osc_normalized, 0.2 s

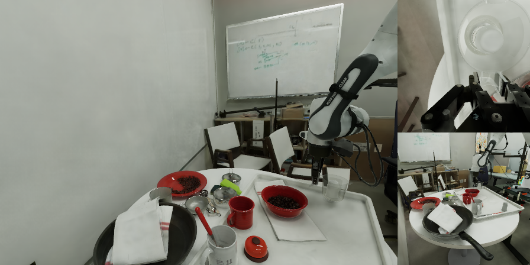R 459 -341 88, 2 -1 -100, 10 99 -1, 28. Camera 456 480 497, 56 -79 -24, -83 -56 -7

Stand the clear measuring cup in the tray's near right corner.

[0.001, -0.012, -0.028, 0.000, 0.000, 0.000, 1.00]
